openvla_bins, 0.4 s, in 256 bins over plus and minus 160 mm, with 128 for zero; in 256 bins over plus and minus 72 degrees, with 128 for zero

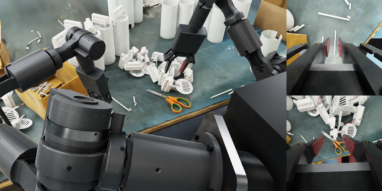R 123 -102 1083, -21 56 80, 97 5 22, 56. L -150 47 1044, 11 59 80, 83 39 -40, 20. Camera 817, 0 -72 -69

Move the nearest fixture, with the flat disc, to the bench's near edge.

120 141 149 128 128 128 172 128 128 128 128 128 128 65
